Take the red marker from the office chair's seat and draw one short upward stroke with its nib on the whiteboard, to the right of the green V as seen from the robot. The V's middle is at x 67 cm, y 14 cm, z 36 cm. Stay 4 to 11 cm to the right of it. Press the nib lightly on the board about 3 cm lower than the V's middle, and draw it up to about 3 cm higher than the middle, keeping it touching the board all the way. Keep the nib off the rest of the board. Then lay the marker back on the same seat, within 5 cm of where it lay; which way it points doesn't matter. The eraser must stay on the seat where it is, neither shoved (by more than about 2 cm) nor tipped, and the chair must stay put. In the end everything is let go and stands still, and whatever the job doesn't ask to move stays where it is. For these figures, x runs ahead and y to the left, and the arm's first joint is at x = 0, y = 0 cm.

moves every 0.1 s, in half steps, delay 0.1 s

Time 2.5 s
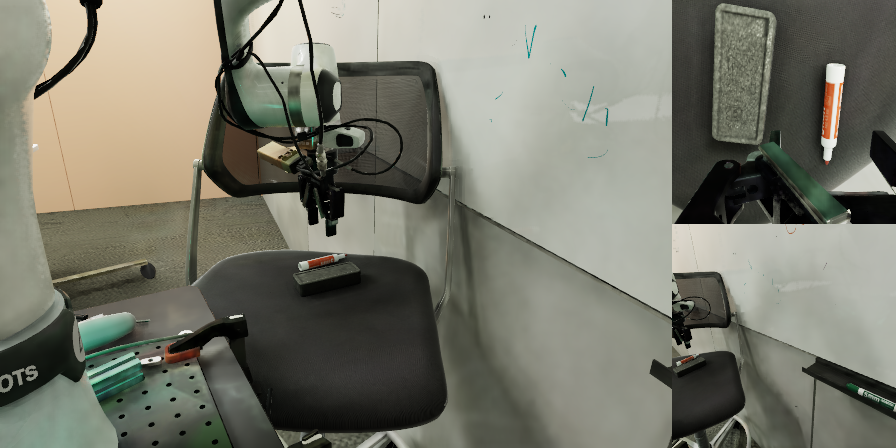C521 R495589462503600502446499584070e471448373

R509498509
R508500507
R505502504
hold
hold
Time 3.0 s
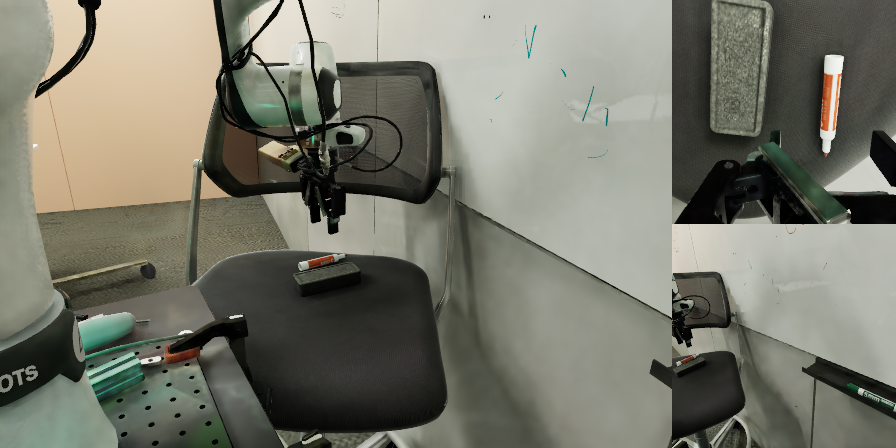C521 R497588464505600503447500585070e471449373

hold
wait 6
R501510506
R502522513
R503550528501500502485
R507574539501500502485
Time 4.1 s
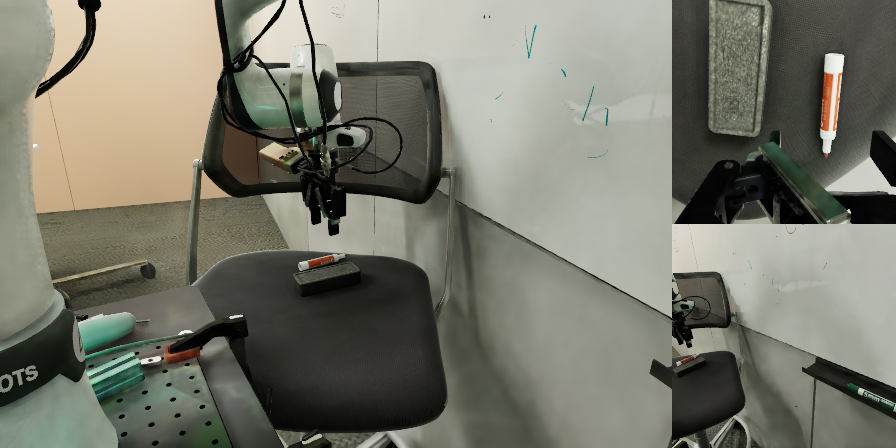C521 R497590464505600502447501585068e471451375

R507592541500500500481
R507600539500500500490
R507590530502500499490
R506578526
R506554521
